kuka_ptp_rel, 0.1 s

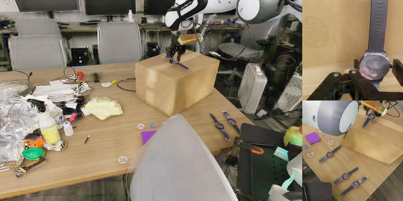R joints -28 51 -13 -68 10 126 -8, 632 -479 281, 10 -8 -99, 51 86 -2, 48. Camera 309 544 700, 35 -76 -55, -90 -43 3

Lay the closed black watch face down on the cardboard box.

PTP_REL {A1 0.02, A2 0.18, A3 0.02, A4 -0.29, A5 -0.01, A6 0.66, A7 -0.09}
GRIP(8.4)
